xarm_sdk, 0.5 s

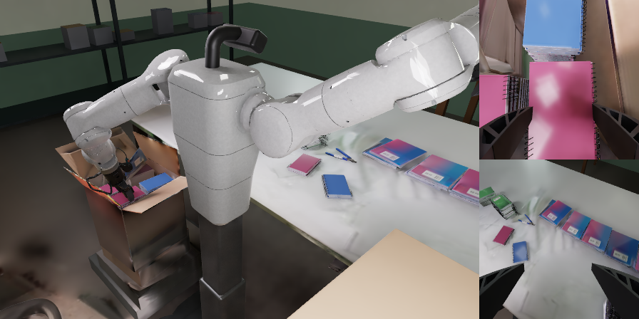R 459 -369 449, 50 31 -81, 52 -85 0, 89. L -69 559 -125, 27 1 -96, 4 -100 0, 82. Camera -534 -645 779, 58 63 -52, 74 -68 0
right.set_servo_cartesian([458.5, -369.3, 449.0, 179.9, -36.2, 31.5])
right.set_gripper_position(845)
left.set_servo_cartesian([-68.5, 558.6, -124.9, -179.9, -15.8, 2.3])
left.set_gripper_position(774)

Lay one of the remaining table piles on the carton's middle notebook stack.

right.set_servo_cartesian([458.5, -369.2, 448.9, 179.9, -36.1, 31.5])
right.set_gripper_position(850)
left.set_servo_cartesian([-66.3, 558.5, -141.6, -179.8, -16.0, 2.1])
left.set_gripper_position(436)
